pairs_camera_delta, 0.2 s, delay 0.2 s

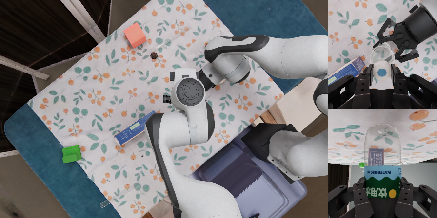R 66 -29 1156, -72 62 31, 65 76 -2, 47. L 64 -31 1015, 0 3 100, 100 0 0, 30. Camera 1247, 0 -3 -100

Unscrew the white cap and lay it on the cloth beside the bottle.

R: position x=+1 y=-1 z=+5 rotation rx=+0.1 ry=+0.6 rz=-0.1 grip=-40 | L: position x=+0 y=+0 z=-1 rotation rx=+0.1 ry=-1.9 rz=-54.4 grip=-29
